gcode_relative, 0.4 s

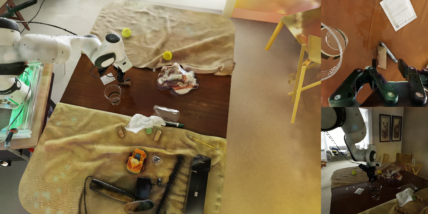R 612 74 77, 0 3 -100, 10 99 3, 50. Camera 785 -743 1252, 3 46 -89, 100 -7 0

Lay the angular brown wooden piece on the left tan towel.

G91 G1 X0.1 Y0.8 Z-0.5 A-0.2 B-0.3 C-0.2 S50.3
